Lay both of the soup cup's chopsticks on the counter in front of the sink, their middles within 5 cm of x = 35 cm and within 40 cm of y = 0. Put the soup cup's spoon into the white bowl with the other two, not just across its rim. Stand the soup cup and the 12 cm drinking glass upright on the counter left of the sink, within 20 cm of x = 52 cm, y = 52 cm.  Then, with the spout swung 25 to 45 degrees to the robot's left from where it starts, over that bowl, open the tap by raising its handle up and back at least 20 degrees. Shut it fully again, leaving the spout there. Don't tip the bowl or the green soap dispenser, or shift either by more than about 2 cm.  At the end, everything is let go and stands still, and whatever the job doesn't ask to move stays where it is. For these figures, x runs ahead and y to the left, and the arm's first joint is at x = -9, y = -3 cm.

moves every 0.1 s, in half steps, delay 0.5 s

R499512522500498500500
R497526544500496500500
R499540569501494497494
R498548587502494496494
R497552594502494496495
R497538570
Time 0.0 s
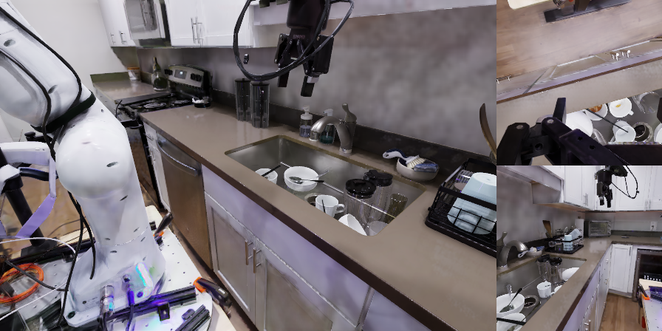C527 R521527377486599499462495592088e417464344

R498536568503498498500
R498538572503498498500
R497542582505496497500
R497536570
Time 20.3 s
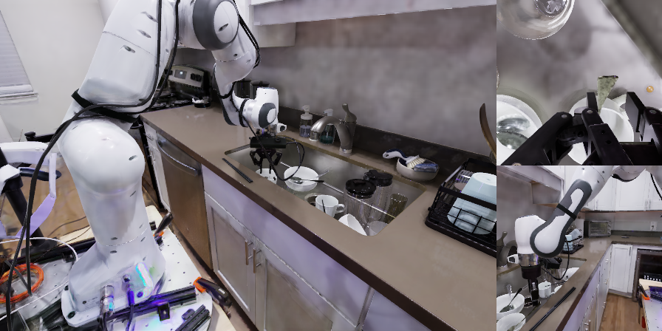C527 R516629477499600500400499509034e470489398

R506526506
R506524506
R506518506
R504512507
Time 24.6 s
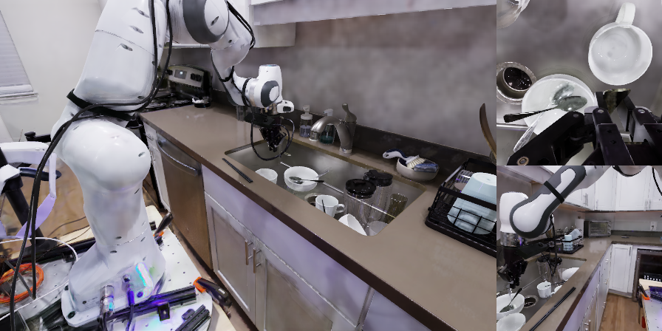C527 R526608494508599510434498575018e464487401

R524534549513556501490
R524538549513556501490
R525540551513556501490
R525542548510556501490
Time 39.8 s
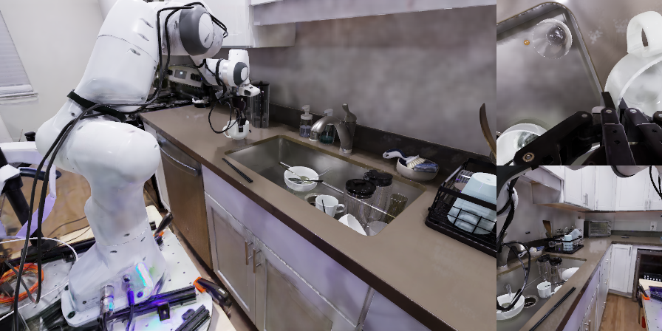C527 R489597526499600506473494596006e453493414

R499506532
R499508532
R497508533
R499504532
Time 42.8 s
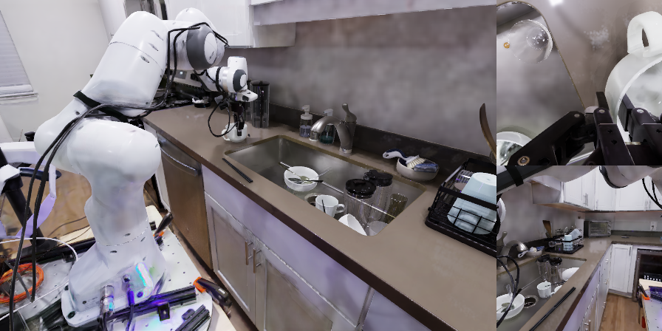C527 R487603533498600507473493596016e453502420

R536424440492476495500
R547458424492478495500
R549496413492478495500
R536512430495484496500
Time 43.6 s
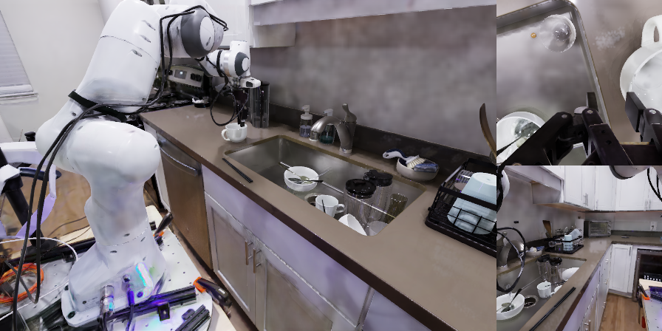C527 R491589525498600501464498593034e453494414

R538508436500484493500
R540508432500482493500
R547512424500480493500
R538508441500484493500
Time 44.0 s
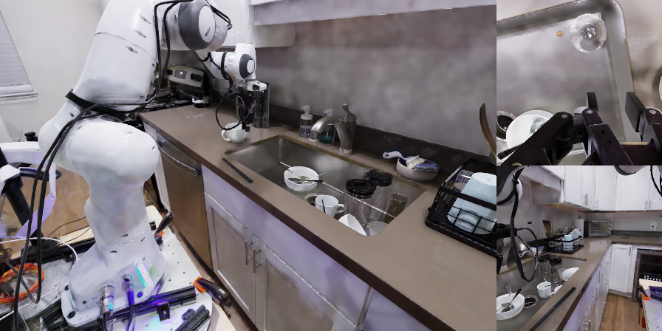C527 R496592514498600497458502591034e454490409

R542512438500484493500
R542516436499482491500
R549522427499480491500
R539516445500484493500
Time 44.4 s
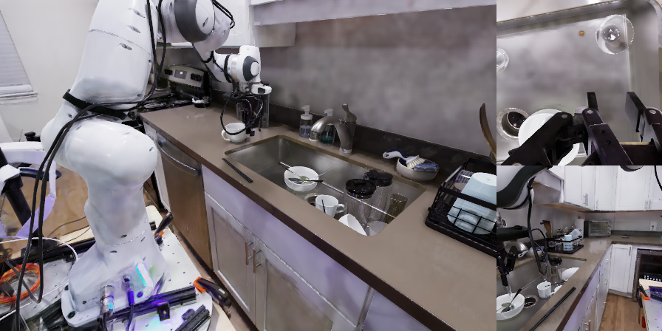C527 R501594503499600494452505588034e455486405

R539520442500484493500
R541526441500482493500
R546534434499480491500
R539526449502484492500
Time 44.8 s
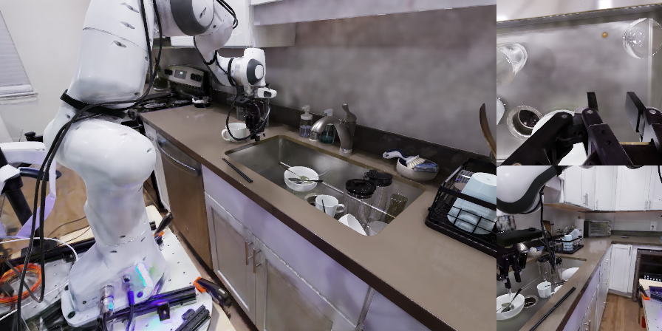C527 R506597493500600492447507584034e456483401

R539530449500484493500
R540534447500482493500
R544542442500480493500
R536532456500482493500
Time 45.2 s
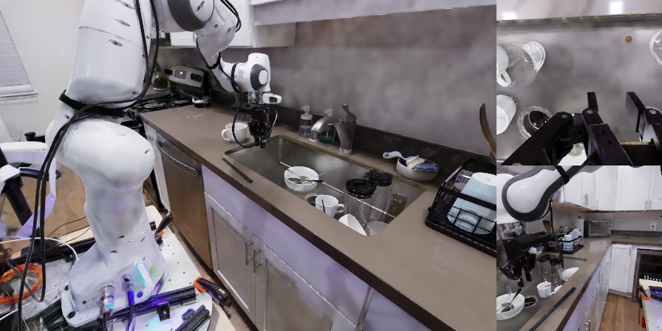C527 R511601484501599489442510581034e457481398

R536536459500482493500
R534538464500484493500
R534540467500484493500
R534540472500484493500
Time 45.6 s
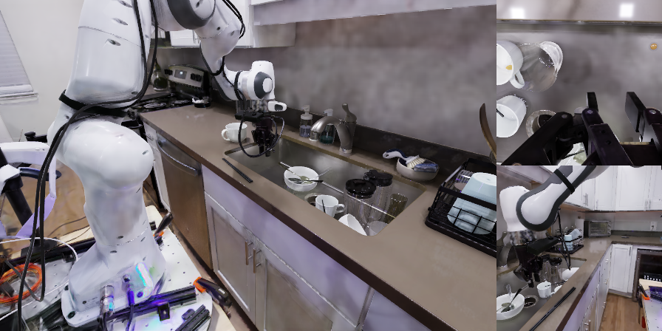C527 R516607475503599487437512577034e458481396

R530534481503486493500
R529530489503488493500
R528526492503488493500
R527522495501488494500
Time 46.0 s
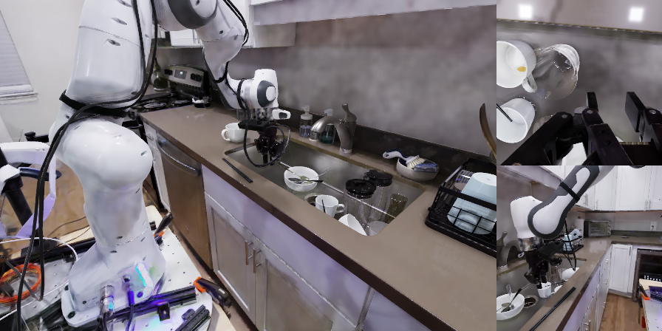C527 R519612467505599485433514573034e459481395

R526522496502490496500
R525520498504490495500
R527520497504490495500
R527520497503490493500
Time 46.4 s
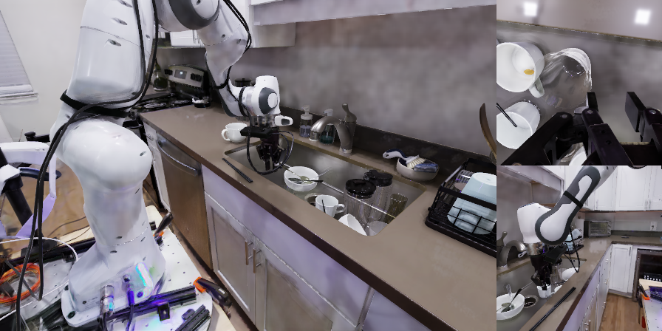C527 R521617462506599484431516570034e461481395

R524518501503492493500
R522514505504492495500
R520510509504492495500
R519506512504492495500
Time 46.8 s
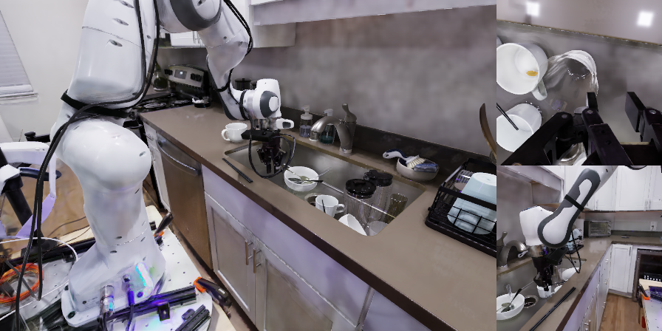C527 R522619460506598484429516569034e461482395

R519506512504494495500
R519506512504494495500
R517506508502494496500
R510506505
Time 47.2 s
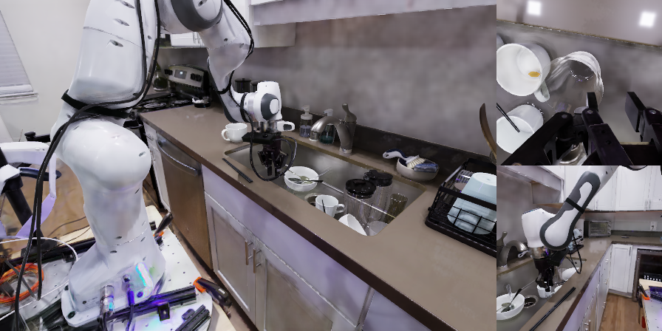C527 R523621458507598483429516568034e462482395

R508502505
R503500505
R502498503
R502498503
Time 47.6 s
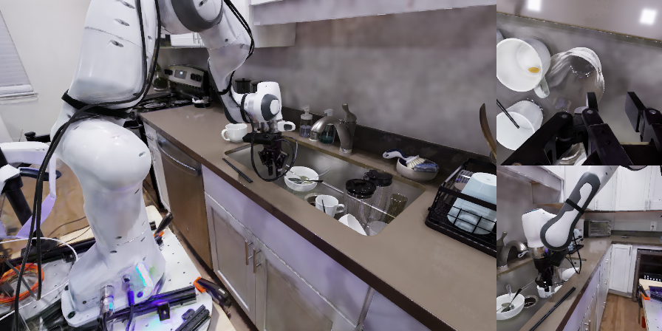C527 R524621459508599485428516567034e462482396

R502498503
hold
hold
hold
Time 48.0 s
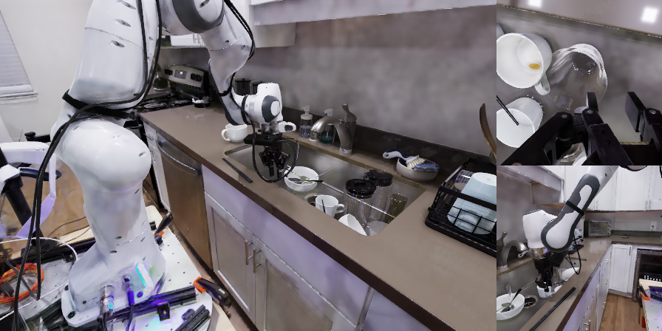C527 R525622459509599485427517566034e463483396

hold
hold
hold
hold
hold
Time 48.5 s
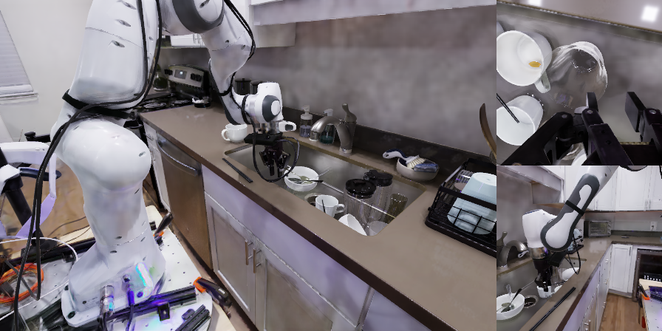C527 R526622460510599486427517566034e463483396

R500522496498502504500
R499544491496502505500
R500562488495502508500
R503570489497500507500
R506564494
R507552500
R508540502
R508532502
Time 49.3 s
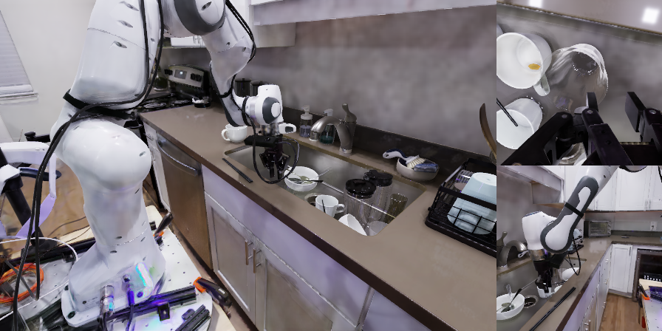C527 R525624459509598484427517566034e464484397

R507526503
R507522503
R506522501
R506520501
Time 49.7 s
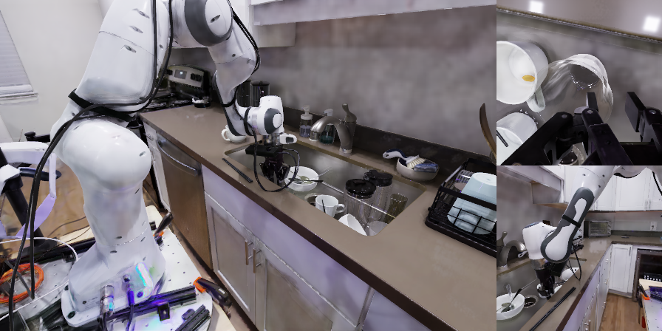C527 R525634457506598481426517565034e467489401

R506520501
R506514501
R505510504
R505506504
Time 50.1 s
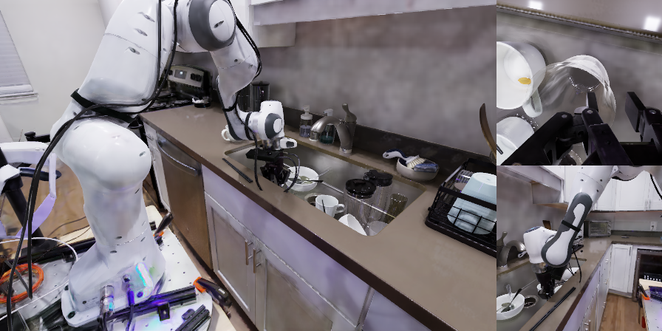C527 R526638456506598482426517565034e468491402

R505502504
R505502504
R505502504
R504502502
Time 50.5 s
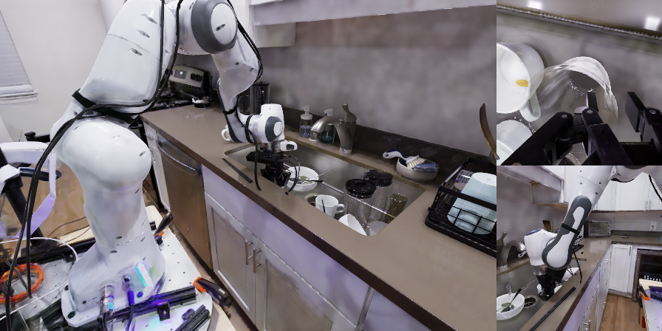C527 R526640456506598482426517565034e469493403

hold
hold
R496502500
R494500501
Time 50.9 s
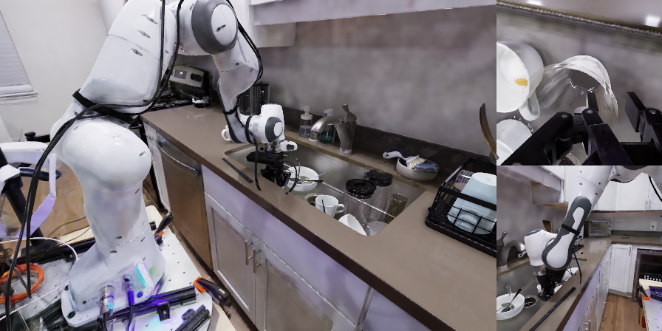C527 R526640456506598482426517565034e469493403

R494500501
R496500500
hold
hold
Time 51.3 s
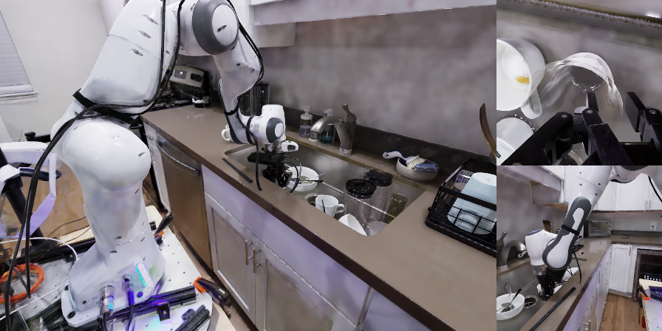C527 R527640456507598483426516566034e470493403

hold
R498498497500502500466
R498498497500502500466
R498498497500502500469
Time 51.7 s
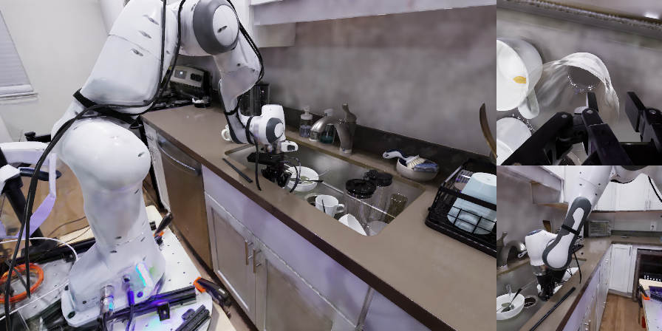C527 R527641457506598484426516565034e470493403

R497498499500502500479
R497496499500500500489
R497496499500500500493
R496472498500500500493
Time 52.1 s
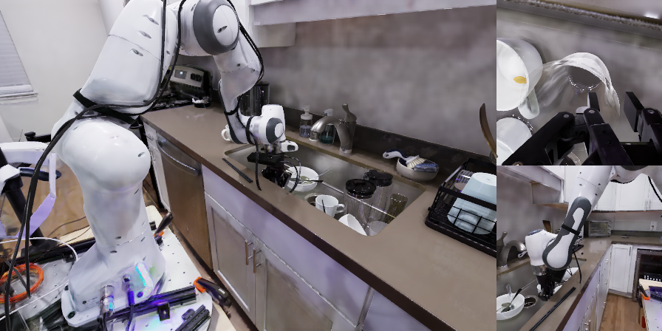C527 R527641457506598484426516565026e470493403

R493446497500500500493
R487402499
R480364498
R457344518499502498493
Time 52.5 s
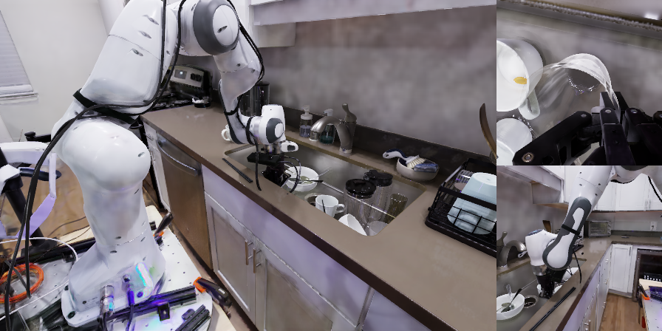C527 R527641457506598484426516566007e470493402

R433342537
R414352554501502497493
R402366566
R400376570501504497493
R403380571501504497493
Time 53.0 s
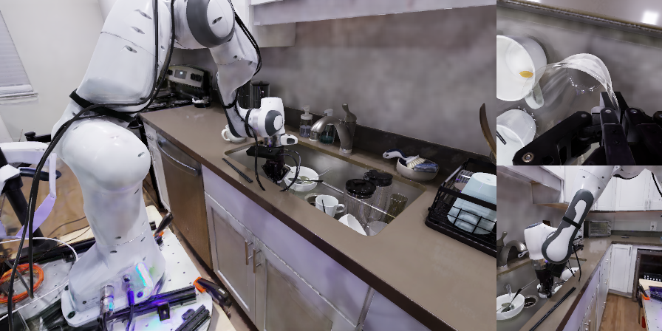C527 R526631458507599484426516565007e467488399

R408380572502504496493
R413378576
R421396573501504497493
R428414569
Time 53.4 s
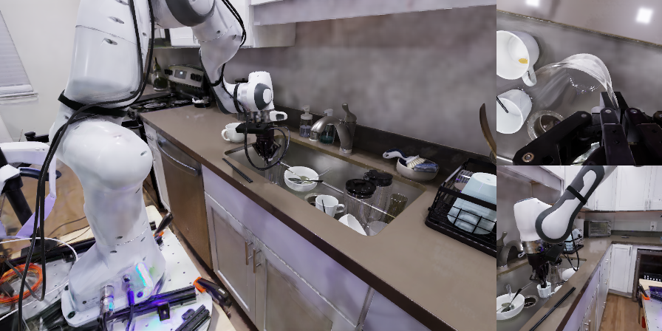C527 R516611468510599486426517565007e457479394

R433430566499504498493
R452450547
R451462550
R447468555
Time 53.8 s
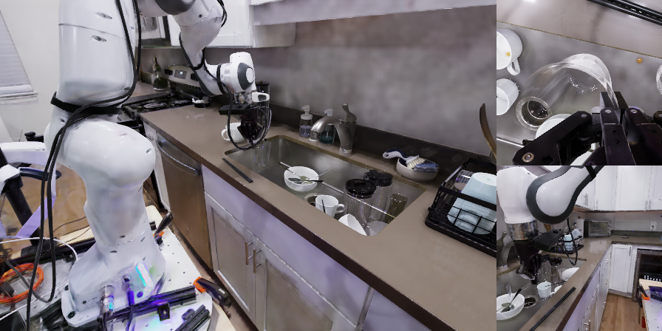C527 R502596479512598488426518565007e449474391

R437472565
R447478559
R443484564
R441490568
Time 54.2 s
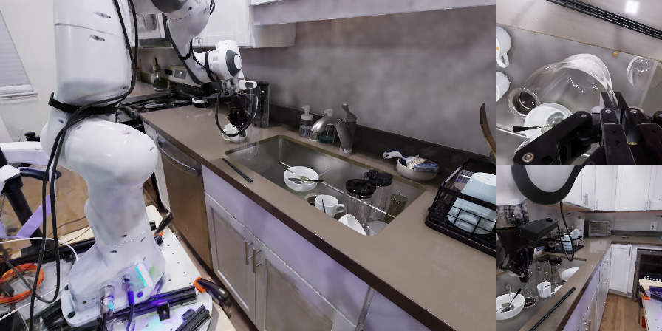C527 R492588487514598489426518565007e446473392

R435492574
R448492563
R444492566
R444490568
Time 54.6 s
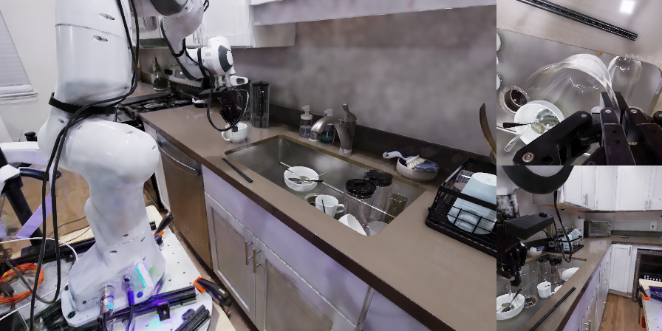C527 R484585494514598489426518565007e444474394

R436490575
R448490563
R446492565
R445492567
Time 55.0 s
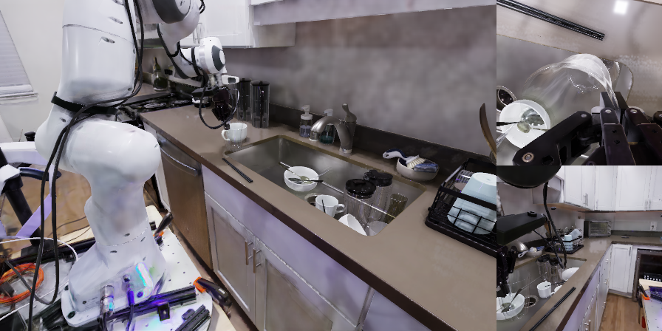C527 R475585502514598489426517566007e443477399

R438492574
R449490562
R446494565
R445496567
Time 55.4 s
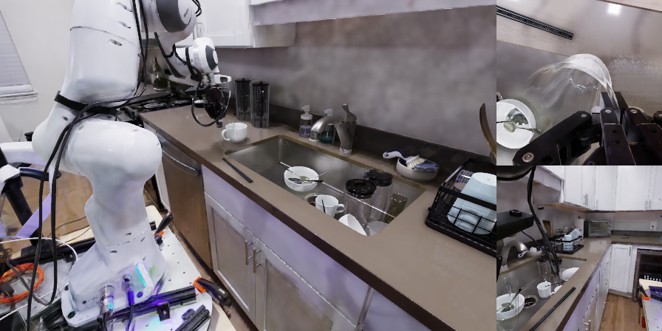C527 R466585510513599489427517566007e442481405

R444496568
R455496556
R464506548
R473512540
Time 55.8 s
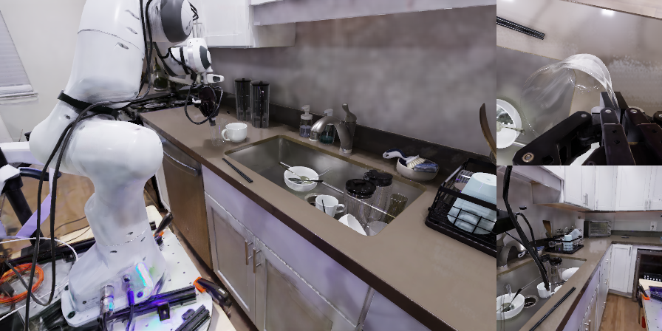C527 R457586518512599489427517566007e440486410

R477516535
R482512528
R486510523
R490508518
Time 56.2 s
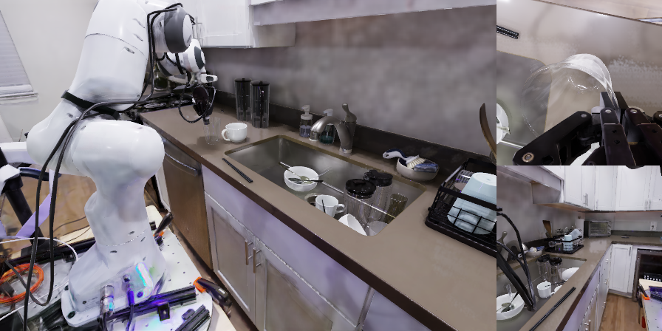C527 R449587526512599489427517566007e438491416

R491506515
R491506513
R491508513
R491508513
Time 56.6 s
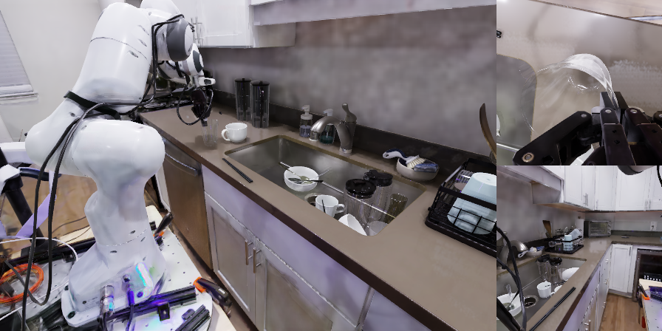C527 R446590529512599489427516566007e437496420

R493504511
R493498511
R495496510
R495496510
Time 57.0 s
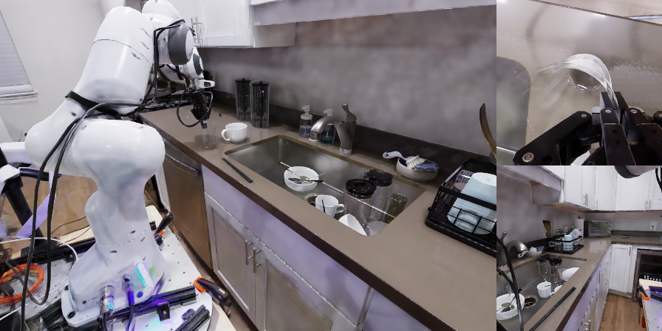C527 R445593530512599488427517566007e437498421

R495496510
R495496508
R499496506
R503496501
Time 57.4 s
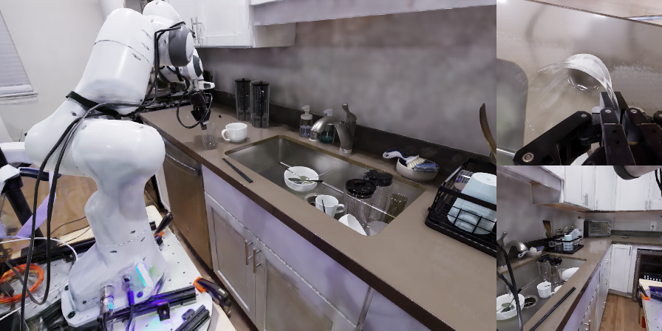C527 R445594531512599488427517566007e437499422

R504496500
R506496499
R503498498
hold
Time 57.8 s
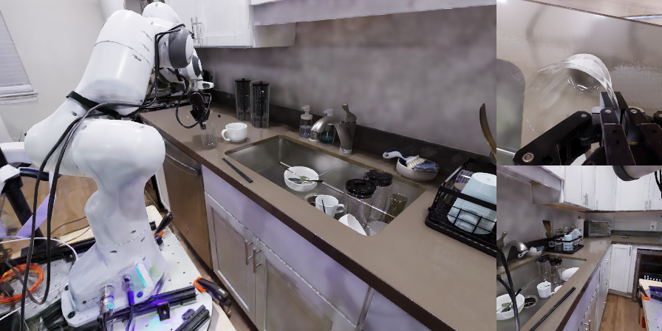C527 R444594532512598488427517566007e437500423

hold
hold
hold
hold
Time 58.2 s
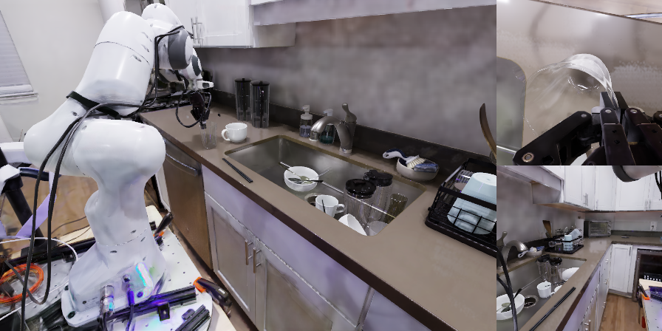C527 R444594532514598487428519566007e436501424

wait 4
R499500498501500502529
R499500498501500502529
R499500498501500502529
R499500498501500502519
R496476500503502498511
R493454504507506496500
